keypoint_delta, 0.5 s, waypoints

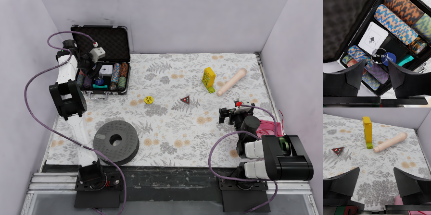R 312 848 501, -11 15 98, 99 -9 13, 91. L -378 861 753, 39 77 51, 60 21 -77, 62. Camera 943, -1 86 51, 100 2 0

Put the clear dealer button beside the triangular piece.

R500500500 L500507500509494498518499495
